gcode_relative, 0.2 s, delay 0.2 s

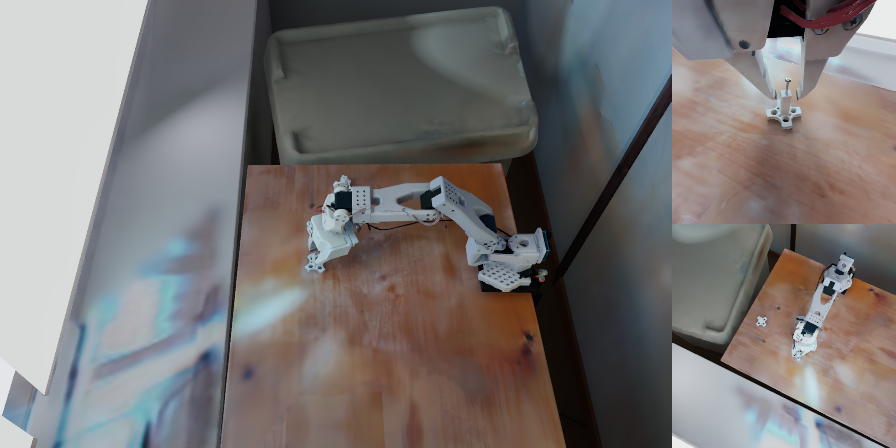R 311 -2 37, 27 0 -96, 44 -89 12, 22. Camera 267 555 915, 1 -58 -82, -100 -2 0

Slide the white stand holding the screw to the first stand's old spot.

G91 G1 X-0.6 Y0.4 Z-1.0 A0.0 B0.0 C0.0 S0.0
